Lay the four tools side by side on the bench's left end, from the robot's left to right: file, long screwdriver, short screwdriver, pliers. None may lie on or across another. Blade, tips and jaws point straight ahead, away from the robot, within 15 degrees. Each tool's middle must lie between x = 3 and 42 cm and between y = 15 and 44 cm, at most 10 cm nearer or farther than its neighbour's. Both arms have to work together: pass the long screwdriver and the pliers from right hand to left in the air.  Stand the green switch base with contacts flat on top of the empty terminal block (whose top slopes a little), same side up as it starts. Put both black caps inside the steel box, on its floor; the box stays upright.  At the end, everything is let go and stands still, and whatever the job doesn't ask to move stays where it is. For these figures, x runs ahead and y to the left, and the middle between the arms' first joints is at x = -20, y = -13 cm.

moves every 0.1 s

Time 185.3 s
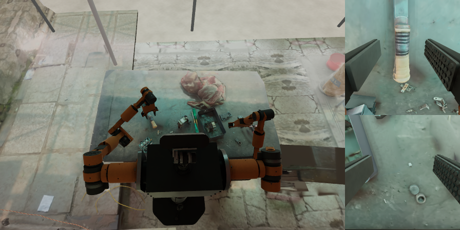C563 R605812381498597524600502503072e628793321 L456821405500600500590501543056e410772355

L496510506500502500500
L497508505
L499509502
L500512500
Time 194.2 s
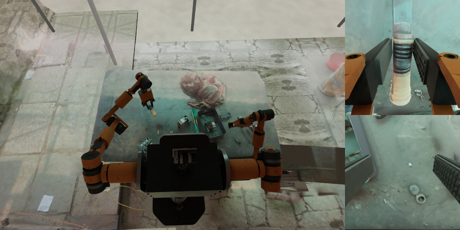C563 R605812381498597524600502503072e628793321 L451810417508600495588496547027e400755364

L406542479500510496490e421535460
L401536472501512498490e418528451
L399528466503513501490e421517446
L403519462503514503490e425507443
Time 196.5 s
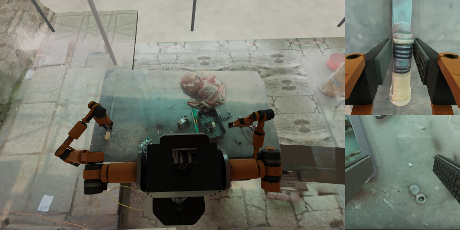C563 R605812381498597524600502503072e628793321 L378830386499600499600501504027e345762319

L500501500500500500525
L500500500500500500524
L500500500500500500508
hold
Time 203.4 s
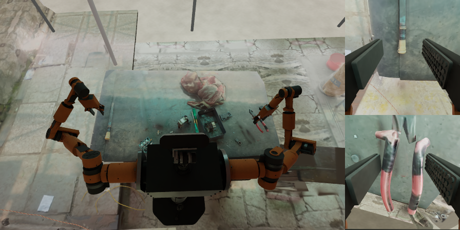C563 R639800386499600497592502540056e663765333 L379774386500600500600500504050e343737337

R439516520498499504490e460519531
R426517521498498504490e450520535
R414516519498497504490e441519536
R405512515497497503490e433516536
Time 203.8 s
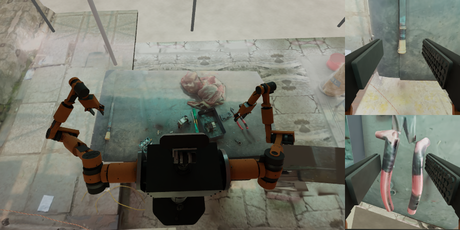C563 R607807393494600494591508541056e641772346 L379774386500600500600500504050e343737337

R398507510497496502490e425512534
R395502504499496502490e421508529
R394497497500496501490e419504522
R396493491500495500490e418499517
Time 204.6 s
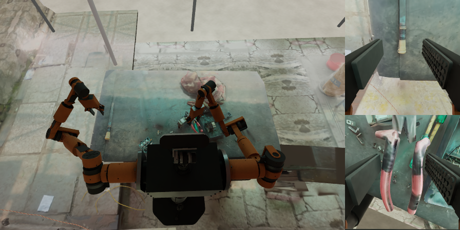C563 R529802383494600494586508550056e580772357 L379774386500600500600500504050e343737337

R446486479502497500490e454491494
R462489483502498500490e467493494
R478493489e481496496
R492497496e493498498
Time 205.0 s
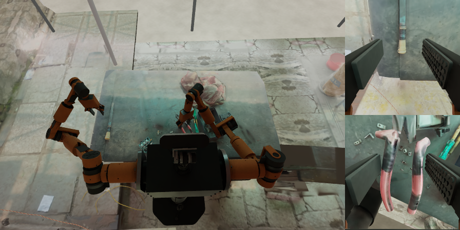C563 R515798377495600496585507552056e567770355 L379774386500600500600500504050e343737337

hold
hold
hold
hold
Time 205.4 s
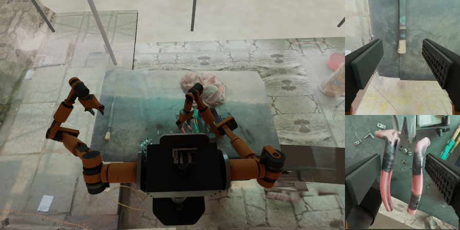C563 R515798377495600496585507552056e567769355 L379774386500600500600500504050e343737337

hold
L506502502499499499500e503501503
L522508508497497496500e512505512
L543514515495495493500e524509523
L565519520492493491500e537511532
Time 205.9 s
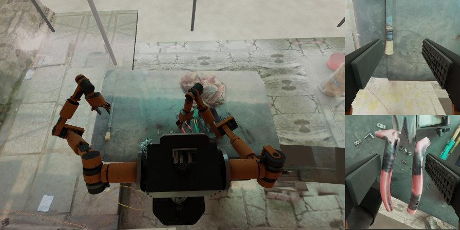C563 R515798377495600496585507552056e567769355 L391779391507600494599494511050e350740345

L584520522490492490500e549510539
L600519521488491491500e561508543
L610516516487490493500e571502544
L617512509486490497500e579496541
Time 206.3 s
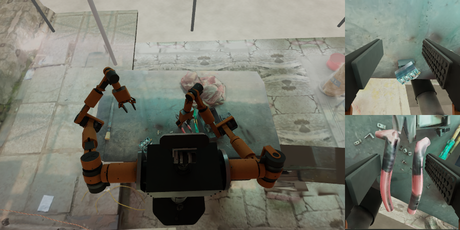C563 R515798377495600496585507552056e567769355 L433788400520596478595486529050e376742362

L618509501487491501500e585488537
L615505494490491504500e586482529
L605502488492491506500e584478520
L593499484494492507500e579475512
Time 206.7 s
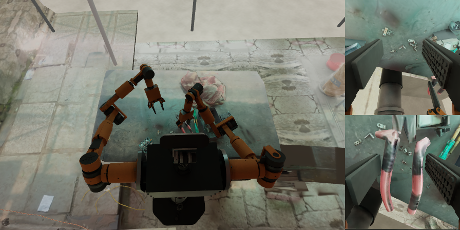C563 R515798377495600496585507552056e567769355 L479790399518593467589498545050e409735375

L579498483497493508500e570475505
L563498484499493508500e558477500
L545498488501495506500e542482497
L525498493501498503500e524490498
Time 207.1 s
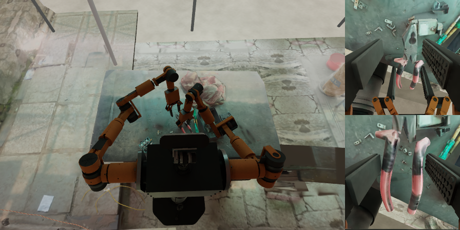C563 R515798377495600496585507552056e567769355 L502790394513594467585507552050e431727376

L509499497e509496499
hold
hold
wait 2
R496491505
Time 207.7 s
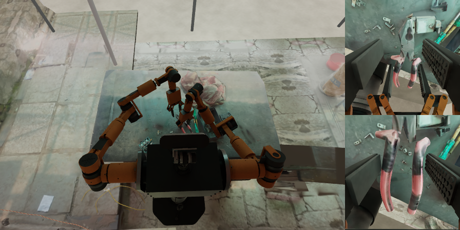C563 R515798377495600496585507552056e567769355 L504789393512594467585507552050e433726376

R491481509
R490478510
R491479509
R495488506
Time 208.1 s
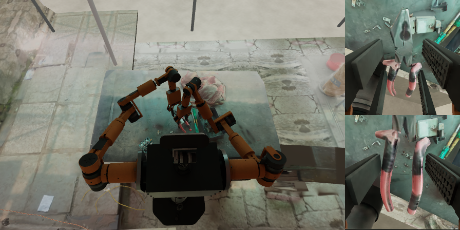C563 R511790381495600496585507552056e563762359 L504789393512594467585507552050e433726376

R498496502
hold
hold
hold
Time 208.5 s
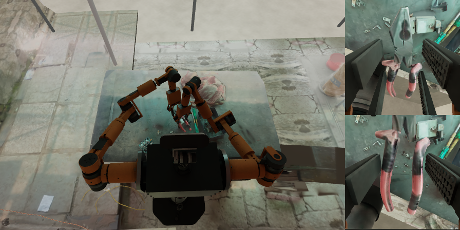C563 R511789381495600495585507552056e562761359 L504789393512594467585507552050e433726376

L500500500500500500460
L500500500500500500460
L500500500500500500460
L500500500500500500477
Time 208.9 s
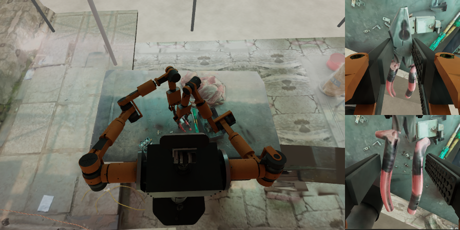C563 R511789381495600495585507552056e562761359 L504789393512594467585507552024e433726376

L500501500500500500477
L500500500500500500477
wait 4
R500500500500500500518
R500501500500500500518
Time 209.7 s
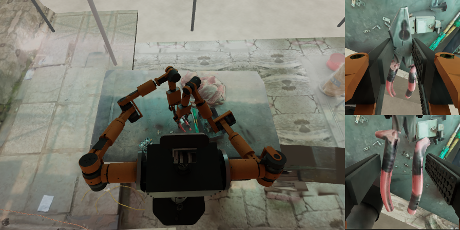C563 R511789381495600495585507552061e562761359 L504790393512594467585508553024e433726376

R500500500500499500517
R500500500500499500508
hold
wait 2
R501486500
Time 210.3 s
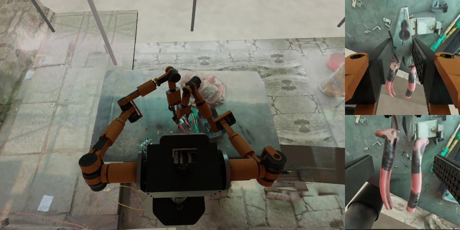C563 R511788381495600496585507552071e562760360 L504790394512594467585508553024e433726376

R502472501
R502469502500500500474
R502471501500500500474
R501483501501500500480
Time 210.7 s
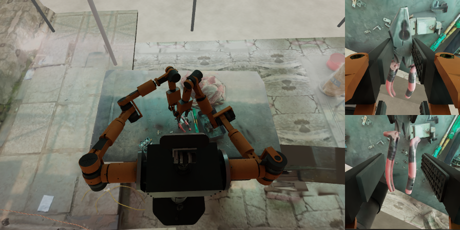C563 R512776382495600496585507552044e560753363 L504790394512594467585508553024e433726376

R500495501
hold
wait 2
L498502502e499501500
L491506506500502500490e495502501
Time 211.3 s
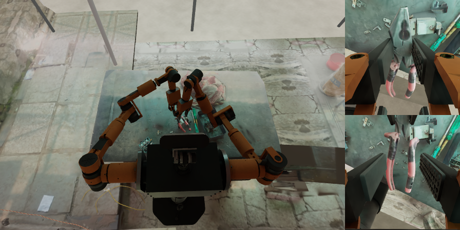C563 R512776382495600497585506552043e560752364 L503790394512594467585508552024e432726376

L482511511501504499490e488505502
L472515516501505499490e482507502
L464520520501507499490e478509502
L456524522501508498490e474510501
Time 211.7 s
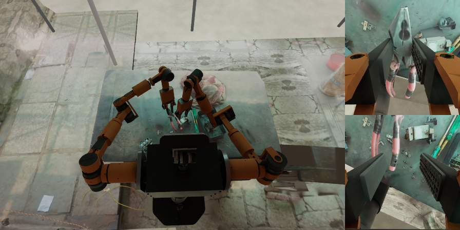C563 R512776382495600497585506552043e560752364 L493796399510594468589505545024e427728376

L449526523501508498490e469511501
L443528522501509499490e468511500
L439528520501510499490e468511498
L436528517500510499490e467511497
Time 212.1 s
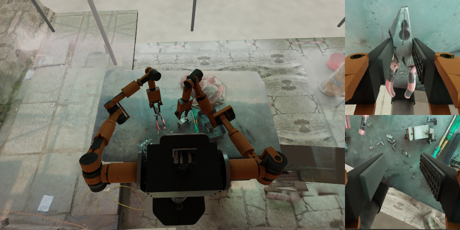C563 R512776382495600497585506552043e560752364 L466809408508594467596502528024e412734376

L435527514500510500490e467510496
L436525511500510500490e468509495
L438523508500510500490e469508494
L442520505500509500490e471507494
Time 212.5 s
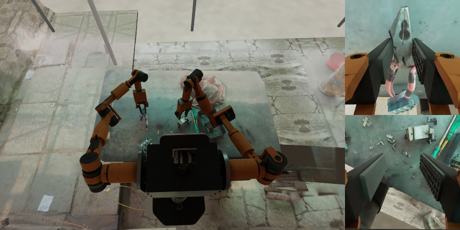C563 R512776382495600497585506552043e560752364 L439819412503594466599501512024e399737373

L449516503500507500490e475505494
L458513501499506500490e480504495
L469509500499505500490e487503496
L482505500e492502497
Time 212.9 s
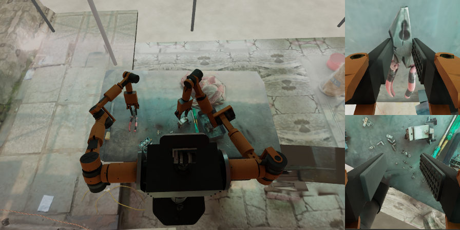C563 R512776382495600497585506552043e560752364 L424824412501594465600501504024e391739371

L493502499e496501499
L498501499
hold
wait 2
L500506501
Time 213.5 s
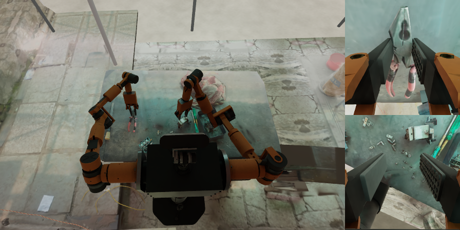C563 R512776382495600497585506552043e560752364 L423825411501594465600500504024e391740370

L500512500
L500514500
L500514500e509517495
L500510500e509517495
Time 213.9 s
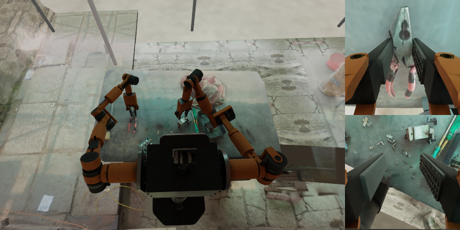C563 R512776382495600497585506552043e560752364 L422830412501594466600501504024e393743370

L501507499
L500505499
L500502500500500500526
L500501500500500500526
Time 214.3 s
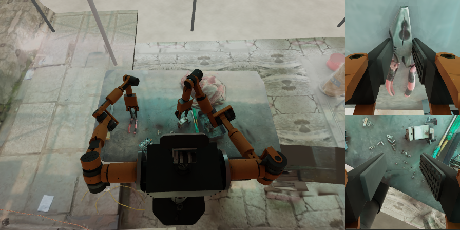C563 R512776382495600497585506552043e560752364 L422832411501594465600501504033e394745369

L500500500500501500525
L500500500500501500508
hold
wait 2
L500488500
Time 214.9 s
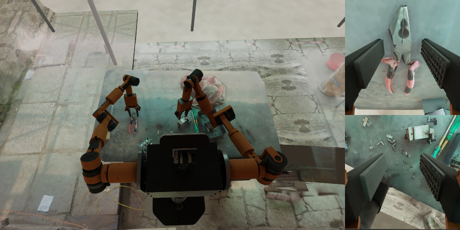C563 R512776382495600497585506552043e560752364 L422831411501594465600501504048e394745369

L500476500
L500463500500500500492
L499455500500500500492e494489503
L500462501500500500494e497491502
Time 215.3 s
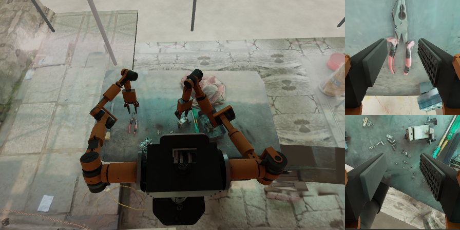C563 R512776382495600497585506552043e560752364 L423817411501594465600500503040e392741370

L500473501
L500486500
L500496500
hold
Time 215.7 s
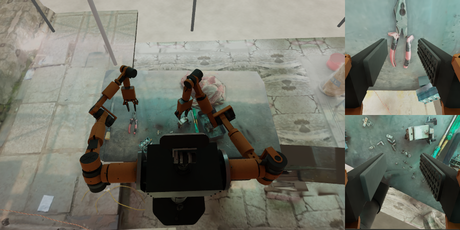C563 R512776382495600497585506552043e560752364 L423810412500594465600501503039e391738371

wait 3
R499504506499502501500e501502500
R500516525499508502500e506506499
R505534549499515503500e511512498
R517552566499519502500e516516497
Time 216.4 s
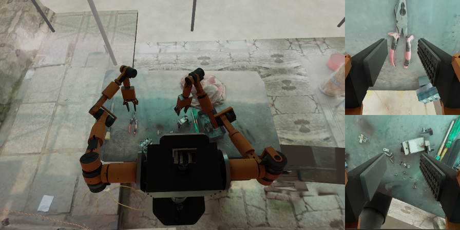C563 R512786396491600497591510540043e562755363 L423810412500594465600501503039e391738371

R534567571500519499500e519518496
R550577566501518495500e520519495
R557576552501515493500e519518495
R553564534500510493500e515514495
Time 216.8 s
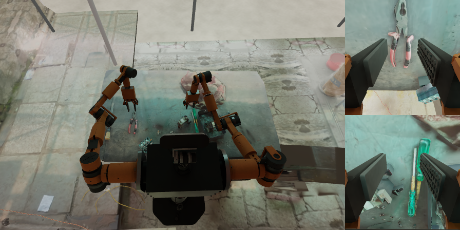C563 R531816422497600500598503518043e569762362 L423810412500594465600501503039e391738371

R536541518500505495500e509509497
R514516506e504504498
R502503501
hold
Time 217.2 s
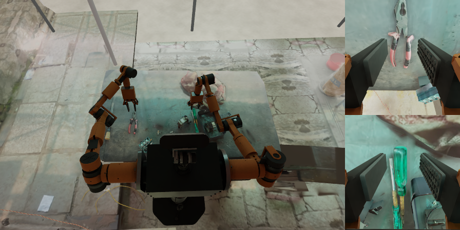C563 R539824425501600499599499514043e572764361 L423810412500594465600501503039e391738371

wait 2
R499506500500499500493
R498511501500499500493
R497514501500499500494
R497513500500498500500
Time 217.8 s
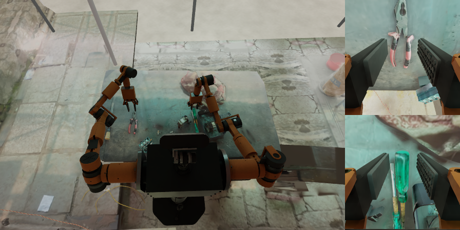C563 R538827426501600500599499516036e572765360 L423810412500594465600501503039e391738371

R498509500
R499506500
R500505500
R500505499
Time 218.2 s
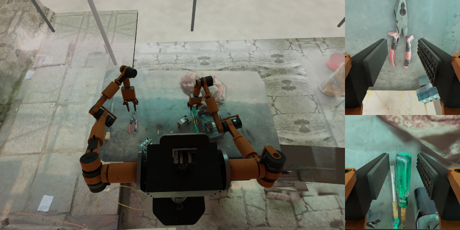C563 R537830426501600500599499516036e572765360 L423810412500594465600501503039e391738371

R500503499500500500464
R500501500500500500464
R500500500500500500476
R500500500500500500480
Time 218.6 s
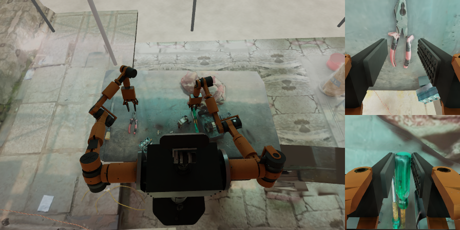C563 R537830426501600500599499516021e572766360 L423810412500594465600501503039e391738371

R500500500500500500480
R500500500500500500480
R500489500
R500479500
R500467500
R500457501
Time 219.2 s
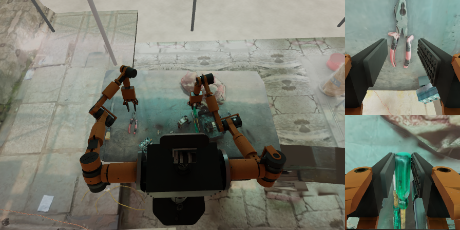C563 R537823425501600499599499517021e571764361 L423810412500594465600501503039e391738371

R500454501
R500455501
R500465501
R499474500
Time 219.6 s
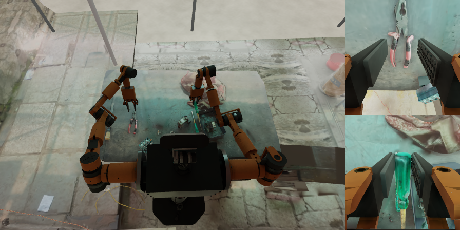C563 R537804425501600500599499517021e570756366 L423810412500594465600501503039e391738371

R500487500
R500497500
hold
hold
R499499500500499500490e500499501
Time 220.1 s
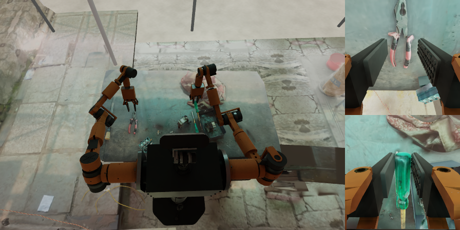C563 R537802425501600500599499517021e570755366 L423810412500594465600501503039e391738371

R497499500501496500490e500500500
R494499500502492501490e500502499
R490498500502487502490e500502499
R487497500503483502490e500503498
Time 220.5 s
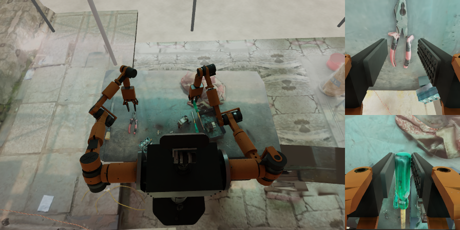C563 R535801425499600502596500528021e570755366 L423810412500594465600501503039e391738371

R484497499505480501490e500505497
R481497497506476501490e500506497
R478496495506473501490e500506497
R476496493506471501490e500506497
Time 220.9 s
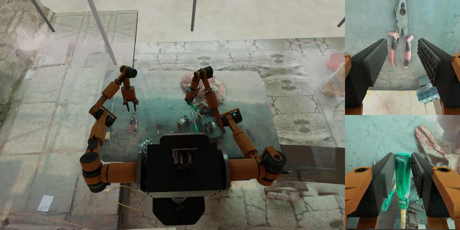C563 R526800424494599509577498564021e570758365 L423810412500594465600501503039e391738371

R474496491506468501490e501507496
R472497487507466501490e501508496
R470497484508465500490e501509495
R470498480508463500490e501509495
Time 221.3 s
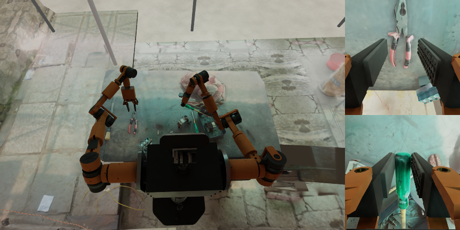C563 R514798418487598515534490594021e571761363 L423810412500594465600501503039e391738371

R470499477508462499490e502509495
R470500474508462499490e501508495
R470500471508462499490e501508495
R471501467508462499490e502508495
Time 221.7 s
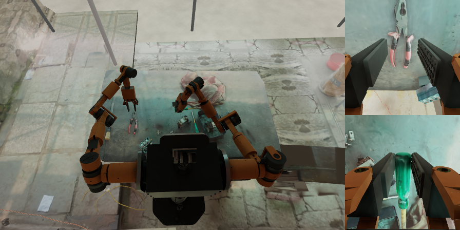C563 R501798406478596517477479595021e571765361 L423810412500594465600501503039e391738371

R473502464508462499490e502508495
R476504463508463499490e502508495
R478505463507465498490e501507495
R481505463507467498490e500506496
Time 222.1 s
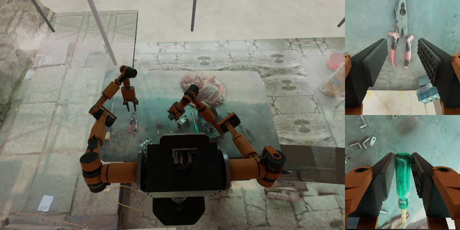C563 R493799392473595514435471570021e572768359 L423810412500594465600501503039e391738371

R484504464506470499490e502506496
R487505465505473500490e502506496
R489505469505476500490e502505497
R492504473504479499490e501503498
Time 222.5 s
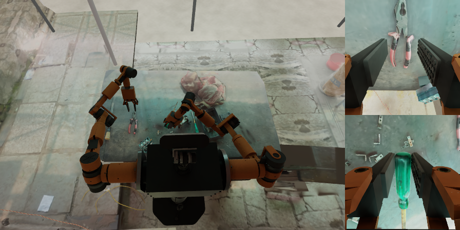C563 R487801377468594510413467535021e573770357 L423810412500594465600501503039e391738371

R494503478503483499490e500502498
R496502484502488500490e500502498
R498502491501493500490e501502499
R499501496e500500500
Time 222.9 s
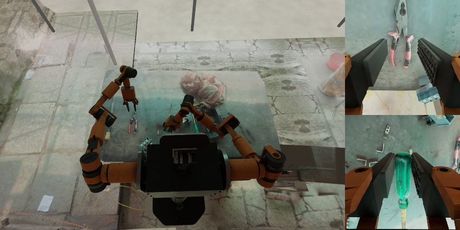C563 R485802371467594507407467517021e573771357 L423810412500594465600501503040e392738371

hold
hold
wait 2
L522498499500502498500e509500502
L575490493500506494500e537494509
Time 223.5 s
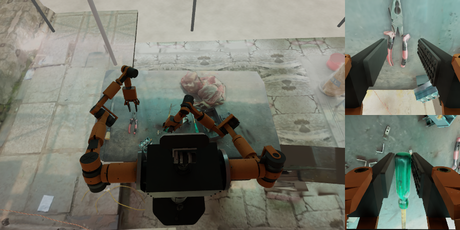C563 R485802370467594506407467517021e573771357 L430809411502594465600499502040e396737372

L629477481500511490500e566487513
L652466466499514488500e582479510
L636464457499513490500e578477504
L588474466499509494500e552483499
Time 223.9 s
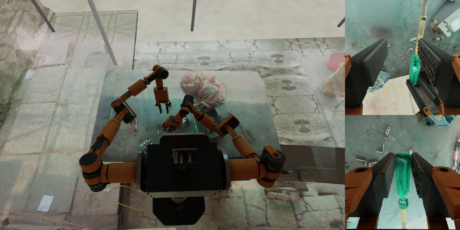C563 R485802370467594506407467517021e573771357 L486797400510593463597484485040e423731376

L535489485500504498500e522492499
L506498497
hold
hold
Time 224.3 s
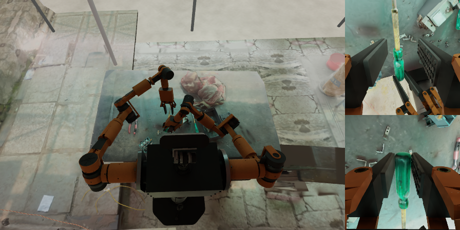C563 R485802370467594506407467517021e573771357 L491795398510593464597483483040e428729376

hold
R501490503
R503481505
R502478506
R502480506
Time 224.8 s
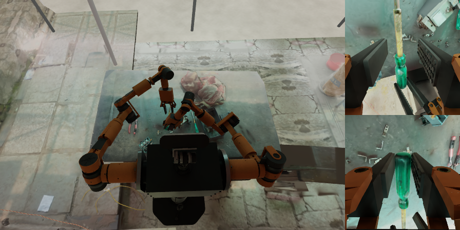C563 R486797372467594506407466516021e572768359 L491795398510593464597483483040e428729376

R501489503e493498499
R501497501e495503495
hold
hold
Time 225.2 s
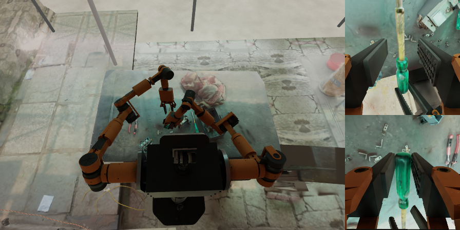C563 R486794373467594506407466517021e570767359 L491795398510593463597483483040e428729376

hold
L500500500500500500461
L500500500500500500461
L500500500500500500473
